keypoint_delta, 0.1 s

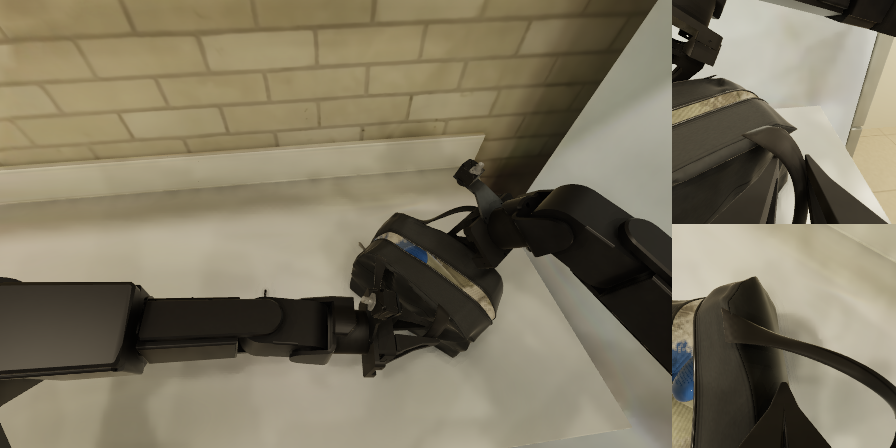R 195 402 297, -39 81 44, 75 0 67, 0. L 130 425 146, 99 15 2, 2 1 -100, 19. Base. Camera 569, 0 78 63, 100 0 0

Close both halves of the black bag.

R500504502502502496501502496 L499509499499502518500503479 B500500500
